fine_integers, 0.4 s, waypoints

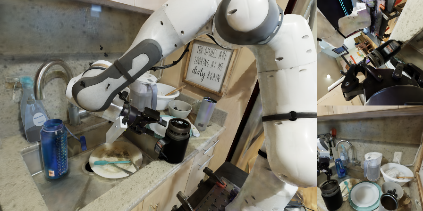R 370 73 331, -58 -71 -41, 59 -1 -81, 88. Camera 30 502 687, 59 -69 -42, -71 -69 13
36996,7311,33137,-14007,-21238,16404,8780

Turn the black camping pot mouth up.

37609,10052,26702,-5591,-21459,18853,8740
